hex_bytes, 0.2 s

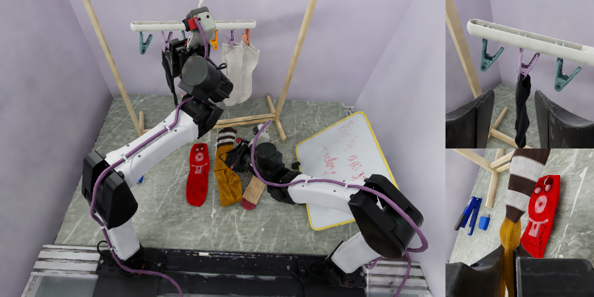R 24 683 446, -62 27 73, 65 69 30, 4. L -107 368 555, -59 -15 79, 80 1 60, 46. Camera 831, 2 82 57, 100 -3 0

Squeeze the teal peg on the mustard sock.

8038D38D077C76787EFFF800800800800800800763
